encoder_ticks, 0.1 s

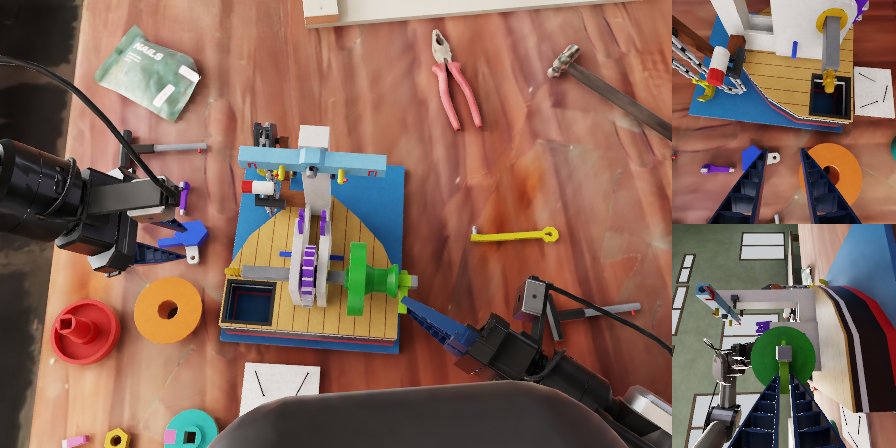R joints 21 -61 27 -121 -5 -29 23, 273 -107 135, 63 78 -2, -1 -2 -100, 9. L joints -56 75 -52 -94 -62 -66 -21, 380 179 128, -1 -59 -81, -100 2 0, 33. Camera 134 -7 775, 37 -3 -93, -7 -100 0
2286,1351,2355,671,1988,1724,2309,9,1406,2898,1456,978,1344,1297,1809,33

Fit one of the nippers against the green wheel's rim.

2286,1351,2355,671,1988,1724,2309,0,1434,2855,1457,1084,1307,1285,1863,33
